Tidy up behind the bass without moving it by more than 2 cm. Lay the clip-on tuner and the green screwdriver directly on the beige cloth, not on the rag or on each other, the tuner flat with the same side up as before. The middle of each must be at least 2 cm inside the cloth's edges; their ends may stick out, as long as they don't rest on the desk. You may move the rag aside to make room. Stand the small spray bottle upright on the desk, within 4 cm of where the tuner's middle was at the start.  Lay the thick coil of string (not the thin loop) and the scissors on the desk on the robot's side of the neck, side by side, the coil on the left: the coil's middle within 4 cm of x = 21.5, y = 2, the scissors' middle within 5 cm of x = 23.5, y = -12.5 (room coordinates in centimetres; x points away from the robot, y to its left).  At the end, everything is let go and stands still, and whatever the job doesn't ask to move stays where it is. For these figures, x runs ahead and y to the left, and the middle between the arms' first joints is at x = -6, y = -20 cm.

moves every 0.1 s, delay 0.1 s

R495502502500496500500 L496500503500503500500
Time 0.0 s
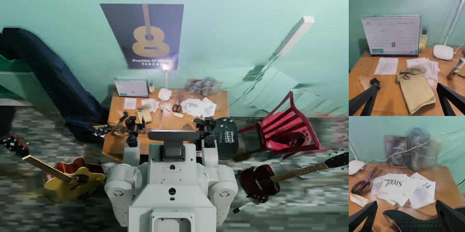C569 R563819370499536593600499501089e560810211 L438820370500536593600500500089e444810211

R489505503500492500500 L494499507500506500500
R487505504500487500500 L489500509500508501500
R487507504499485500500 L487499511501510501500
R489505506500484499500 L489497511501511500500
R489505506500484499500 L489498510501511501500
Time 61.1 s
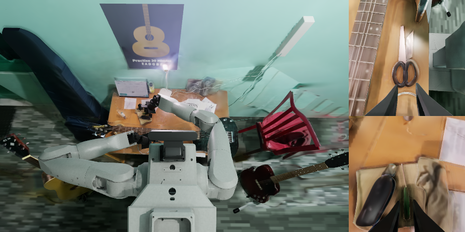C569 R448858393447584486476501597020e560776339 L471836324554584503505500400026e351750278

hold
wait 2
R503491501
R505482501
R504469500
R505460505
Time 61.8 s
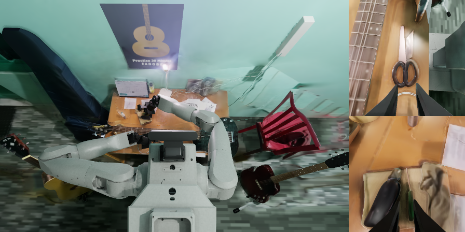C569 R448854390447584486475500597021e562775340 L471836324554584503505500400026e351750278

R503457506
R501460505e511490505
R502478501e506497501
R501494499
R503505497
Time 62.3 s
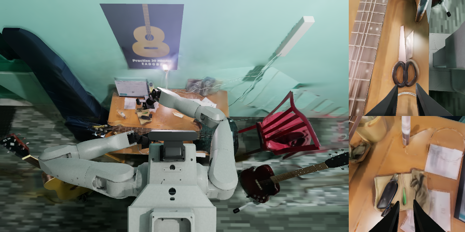C569 R448836393446583487475499597021e567770343 L471836324554584503505500400026e351750278

R503505498
R502502500
R502501500
R502501501
hold
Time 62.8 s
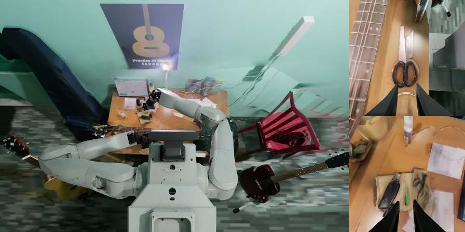C569 R448837393446583487475499597021e567770343 L471836324554584503505500400026e351750278

hold
hold
hold
hold
hold
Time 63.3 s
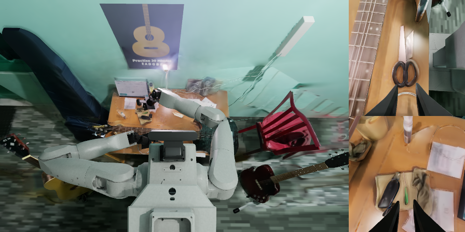C569 R449837393446583487475500597021e568770343 L471836324554584503505500400026e351750278

hold
hold
hold
hold
hold
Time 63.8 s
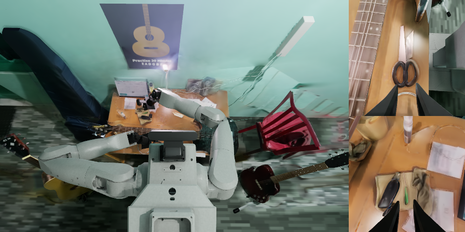C569 R449837393446583487475500597021e568770343 L471836324554584503505500400026e351750278

hold
hold
hold
hold
hold
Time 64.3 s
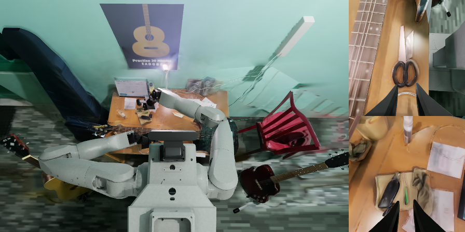C569 R449837393446583487475500597021e568770343 L471836324554584503505500400026e351750278

done
